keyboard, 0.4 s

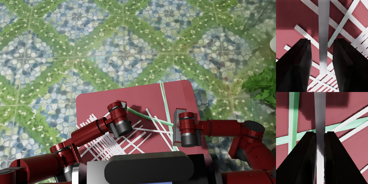R 173 1161 263, 0 100 0, -9 0 -100, 7. L -94 1165 301, 0 100 0, -20 0 -98, 22. Camera 1246, -1 93 38, 100 1 0

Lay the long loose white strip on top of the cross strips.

R> x7 L> x22
